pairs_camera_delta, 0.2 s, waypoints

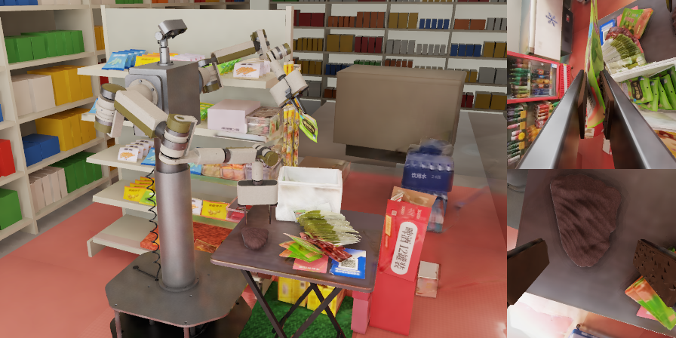R 16 197 1809, 1 88 47, 100 -2 3, 84. L 203 -233 1935, 43 85 -31, -74 53 42, 10. Camera 909, 0 -94 -34

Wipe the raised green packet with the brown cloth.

R: position x=-2 y=+3 z=+1 rotation rx=+0.0 ry=+0.1 rz=+0.3 | L: rotation rx=-0.1 ry=+0.1 rz=+0.0 grip=-5
